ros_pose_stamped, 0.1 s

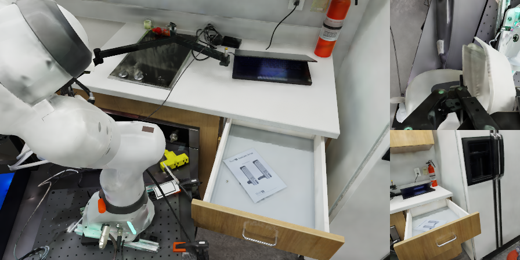R -162 229 257, 12 -28 -95, 32 -90 30, 43. Camera 168 -452 875, 5 70 -72, 100 -7 0
pose: {position: {x: -0.1619, y: 0.2294, z: 0.2573}, orientation: {x: 0.973, y: 0.172, z: 0.035, w: 0.148}}
gripper: {position: 0.0434}

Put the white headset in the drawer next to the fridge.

pose: {position: {x: -0.1122, y: 0.2431, z: 0.2542}, orientation: {x: 0.984, y: 0.084, z: 0.005, w: 0.155}}
gripper: {position: 0.0032}
